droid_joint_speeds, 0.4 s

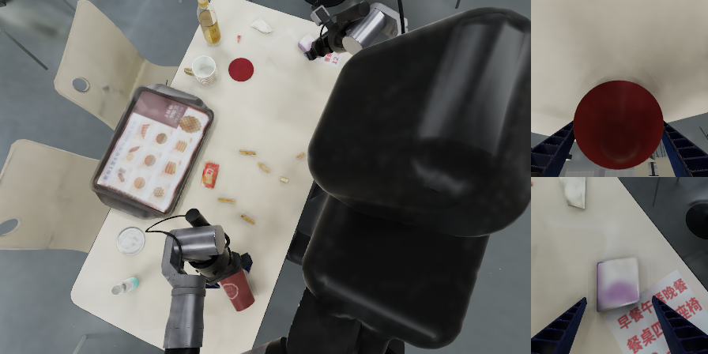R joints 23 -33 -21 -106 -35 53 -77, 248 -536 32, 52 -26 -82, -45 -90 0, 84. L joints -49 56 -71 -104 68 95 67, 186 289 37, -35 29 -89, -64 -76 0, 97. Camera 161 97 928, 7 -15 -99, -92 -40 0

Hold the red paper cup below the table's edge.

[-0.04, 0.00, 0.02, 0.07, 0.01, -0.03, -0.01, 0.24, -0.03, 0.01, -0.04, 0.00, 0.02, -0.03, -0.02, 0.11]
